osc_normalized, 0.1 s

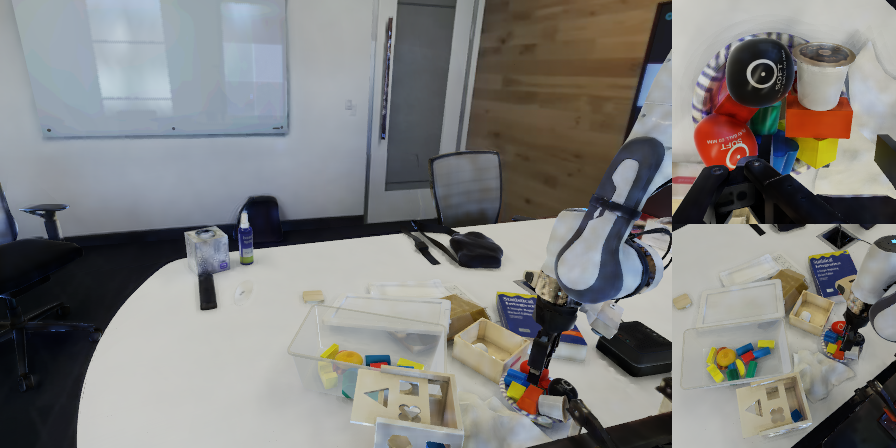R 366 7 109, -7 11 -99, -53 84 13, 76. Camera -141 615 676, 89 -29 -36, -30 -95 3

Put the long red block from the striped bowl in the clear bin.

[-0.008, 0.008, -0.043, 0.006, 0.004, -0.020, -0.72]
